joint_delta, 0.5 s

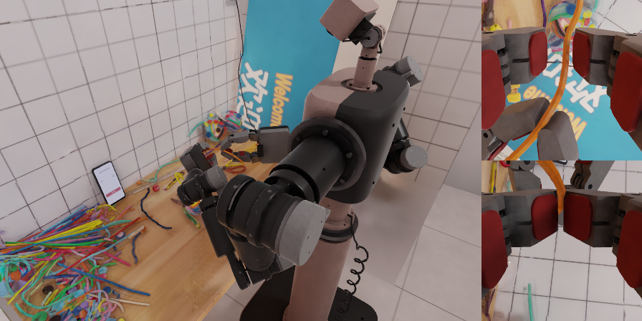R joints -133 111 -143 128 -14 -24 54, 469 -42 175, 81 58 -8, 5 8 100, 7. L joints -89 -109 124 -113 -17 57 -90, 521 -28 148, 53 -80 -29, 55 6 84, 29. Camera -169 702 788, 49 -67 -56, -81 -59 0

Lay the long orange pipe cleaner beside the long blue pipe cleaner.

L499515524507510474478501
